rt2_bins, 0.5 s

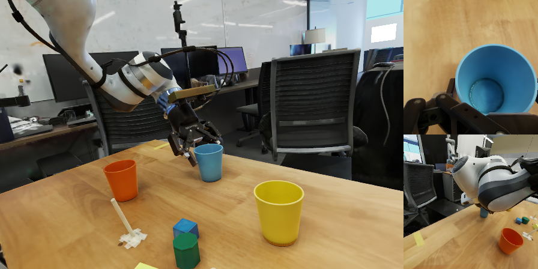R 679 13 54, 0 -67 -75, -100 0 0, 88. Camera 299 -441 291, 60 75 -27, 75 -65 -12

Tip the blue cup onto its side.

0 129 128 132 128 128 128 155
